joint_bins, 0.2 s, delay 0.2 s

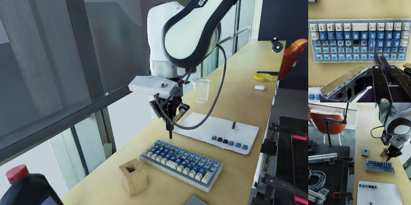R joints 19 35 -8 -107 8 141 99, 626 129 134, 0 1 -100, 100 -4 0, 8. Camera 352 557 450, 56 -72 -41, -81 -57 -9

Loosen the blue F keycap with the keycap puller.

128 127 128 128 128 127 128 0
